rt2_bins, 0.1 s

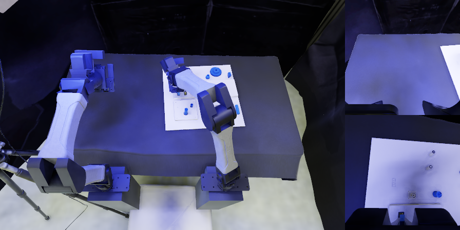R 439 -61 40, 53 -8 -84, 5 -99 13, 7. L 340 247 227, 74 0 -67, -2 -100 -2, 73. Camera -162 -27 917, 47 0 -88, -1 -100 0

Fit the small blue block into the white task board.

0 128 131 129 131 127 129 255 128 128 128 128 128 128 2
